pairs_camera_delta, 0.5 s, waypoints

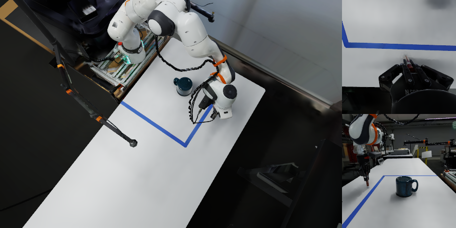R 272 -5 1297, 0 29 96, 55 -80 24, 18. Camera 1310, 0 -29 -96

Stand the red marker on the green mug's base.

position x=-3 y=-2 z=-2 grip=-18
